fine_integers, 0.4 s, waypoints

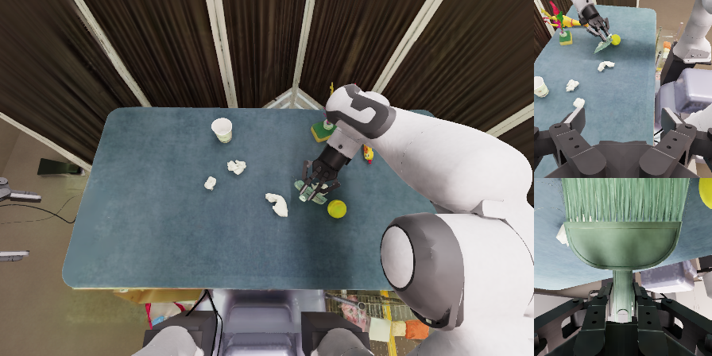R 461 -150 135, -65 51 -56, -62 -79 0, 21. L 292 378 439, 10 -71 -70, -99 -14 0, 85. Camera 224 -16 849, 37 -1 -93, 1 -100 1
46058,-15017,13506,-23944,8293,12680,2056,29234,37762,43924,18891,-16375,7987,8492

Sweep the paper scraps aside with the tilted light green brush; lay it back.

49973,-16524,13254,-21526,11520,11438,0,29224,37781,43917,18893,-16357,8000,8493
